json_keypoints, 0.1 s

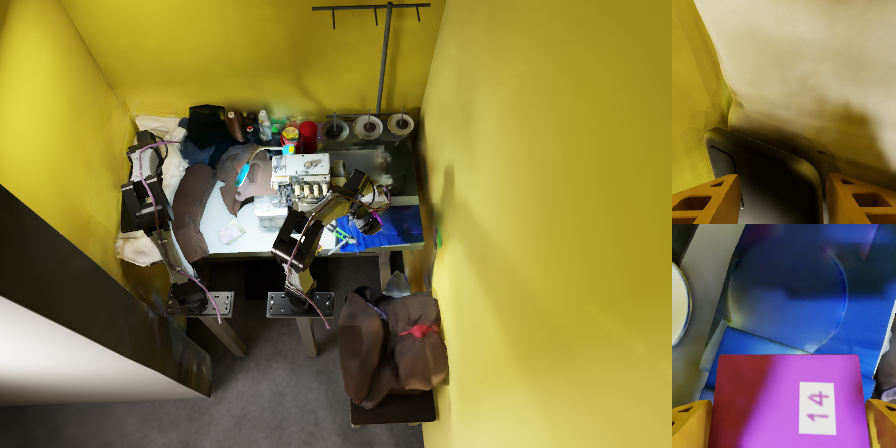R 269 -382 71, 16 -47 -87, -91 -42 6, 71. L 368 387 80, -6 54 -84, 6 -84 -54, 38. Camera -442 -283 1421, 45 1 -89, 1 -100 -1
{"right": {"points": [250.5, -325.9, 174.8, 310.7, -363.0, 67.7, 228.3, -401.3, 73.3]}, "left": {"points": [374.7, 322.9, 180.8, 369.4, 362.6, 64.0, 366.0, 411.7, 95.5]}}

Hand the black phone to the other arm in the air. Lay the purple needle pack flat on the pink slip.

{"right": {"points": [200.1, -274.3, 193.8, 272.4, -299.7, 93.1, 210.2, -350.2, 93.1]}, "left": {"points": [375.6, 312.3, 174.7, 368.3, 376.9, 69.8, 365.3, 417.3, 110.7]}}
